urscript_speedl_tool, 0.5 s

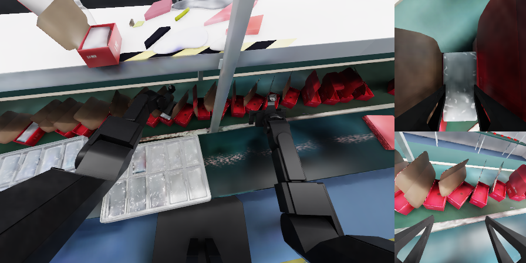R 312 503 394, 13 51 85, 98 -18 -5, 99. L -150 581 470, 22 91 36, 85 0 -52, 50. Base. Camera 639, 0 87 50, 100 0 0

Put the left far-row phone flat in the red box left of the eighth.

speedl(in_tool([0.000, 0.000, 0.000, 0.00, 0.00, 0.00]), a=5) # right
rq_move(2) # right
speedl(in_tool([-0.011, -0.002, 0.020, 0.00, 0.00, -0.01]), a=5) # left
rq_move(95) # left
set_base([0.000, 0.000, 0.000])
